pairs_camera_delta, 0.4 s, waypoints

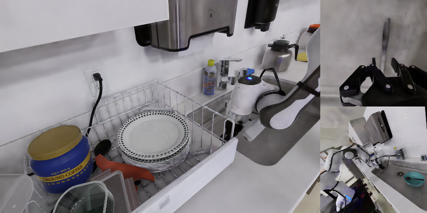R 310 175 824, 0 79 62, -76 40 -51, 46. Camera 519, -9 -84 -54

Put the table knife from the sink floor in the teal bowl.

position x=-3 y=+9 z=+27 rotation rx=-2.1 ry=-0.8 rz=+2.8 grip=-1
